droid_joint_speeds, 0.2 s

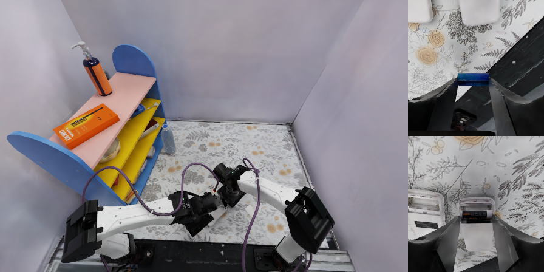R joints 42 97 64 -55 9 89, 216 -97 46, 14 -10 -99, -73 -68 -3, 43. L joints -68 86 61 -50 -3 -16, 102 47 82, 14 -21 -97, -78 -62 2, 43. Camera -75 8 859, 64 1 -77, 4 -100 1

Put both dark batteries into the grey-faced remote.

[0.01, -0.01, -0.01, 0.00, 0.02, 0.01, 0.57, 0.00, 0.00, 0.00, 0.00, 0.00, 0.00, 0.57]
